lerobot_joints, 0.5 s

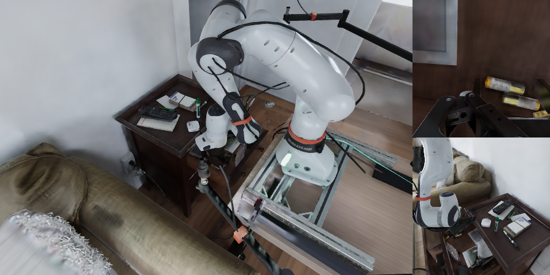R joints 33 54 -21 -147 -42 205 -44, 302 89 161, -1 -1 -100, -98 -22 1, 67. Camera -69 681 1090, 40 -56 -73, -81 -59 0
{"j1.pos": 32.8, "j2.pos": 53.9, "j3.pos": -20.9, "j4.pos": -147.1, "j5.pos": -42.3, "j6.pos": 205.0, "j7.pos": -43.9, "grip.pos": 75}

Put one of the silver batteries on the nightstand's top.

{"j1.pos": 31.6, "j2.pos": 56.3, "j3.pos": -18.8, "j4.pos": -146.0, "j5.pos": -38.4, "j6.pos": 206.2, "j7.pos": -46.9, "grip.pos": 76}
